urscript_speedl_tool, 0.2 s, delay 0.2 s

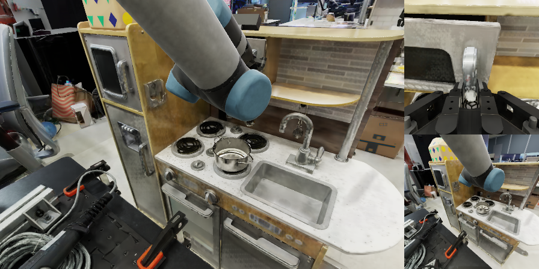R 133 191 641, 44 57 69, 84 0 -54, 18. Camera 516, -2 54 84, 100 4 0

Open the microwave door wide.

speedl(in_tool([-0.026, -0.008, -0.037, -0.10, 0.01, 0.06]), a=5)
rq_move(255)
